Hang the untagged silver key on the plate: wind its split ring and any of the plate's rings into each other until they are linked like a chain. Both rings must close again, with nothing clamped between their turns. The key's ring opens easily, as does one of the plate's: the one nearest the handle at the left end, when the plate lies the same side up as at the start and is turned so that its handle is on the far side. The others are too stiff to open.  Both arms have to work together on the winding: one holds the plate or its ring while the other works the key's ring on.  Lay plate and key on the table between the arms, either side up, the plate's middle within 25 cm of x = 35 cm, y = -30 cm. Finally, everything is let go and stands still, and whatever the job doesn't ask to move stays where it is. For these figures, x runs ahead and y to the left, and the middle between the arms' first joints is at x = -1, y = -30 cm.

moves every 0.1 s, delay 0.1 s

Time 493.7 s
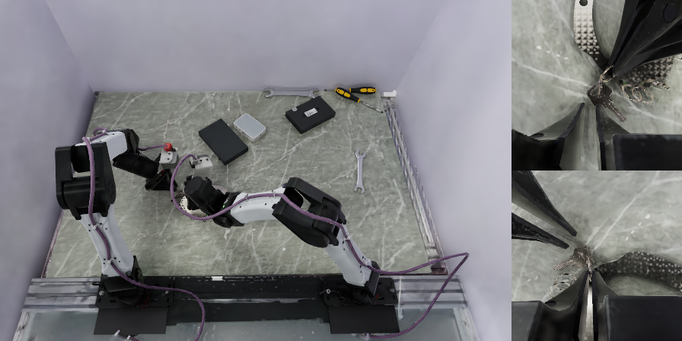C559 R460733368446549568584533543004 L451733372579561495504486401012

L505498494498503499500
L505498494498503499500
L505498494498503499500
L504498494498503499500
L503498496
L501499498
hold
L500499502
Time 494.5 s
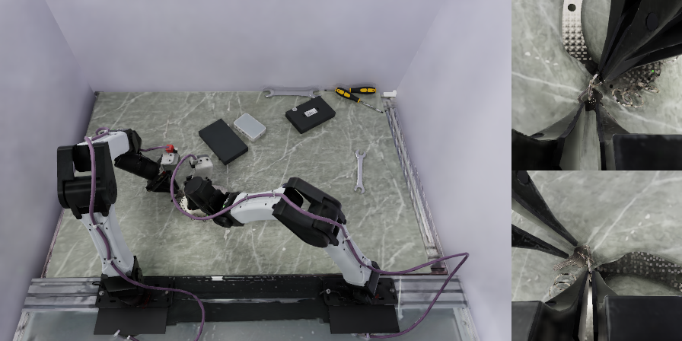C559 R460733368446549568584533543004 L452733369580560491501484401012

L500498503
L500499502
hold
hold
hold
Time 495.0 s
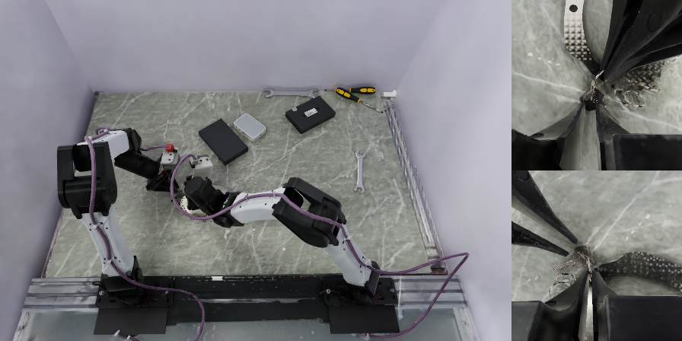C559 R460733368445549568584533543004 L452733370579560491500485401012

L502501500
L503502500
L504502500
L504503500
L504504500
L504505500
L504505500
L505506499
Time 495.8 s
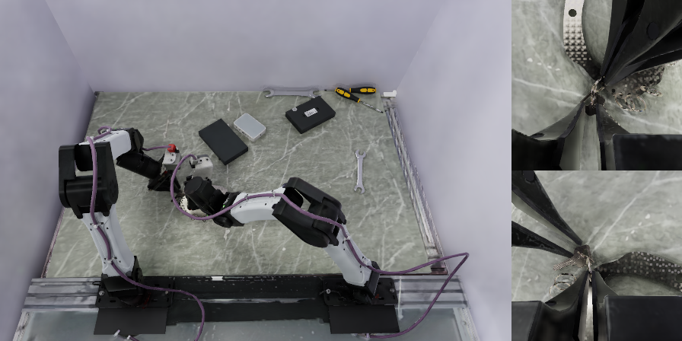C559 R460733368445549568584533543004 L454733370579560490499486401012

L504506498
L503505497
L502504497
L501504497
L501504497
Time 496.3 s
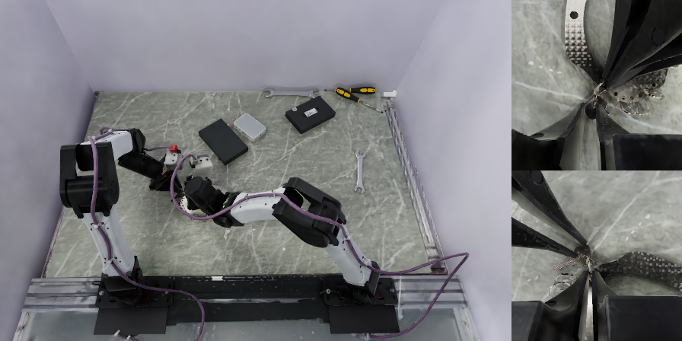C559 R460733368445549568584533543004 L454733370579561491499486401012

L501504497
L501503498
hold
hold
hold
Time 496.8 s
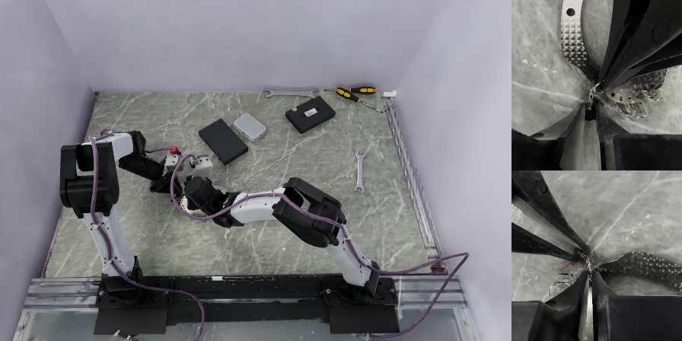C559 R460733368445549568584533543004 L455735369579560491500484401012

hold
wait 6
L500499498
L500499498
L500499498501500500496
L500497500
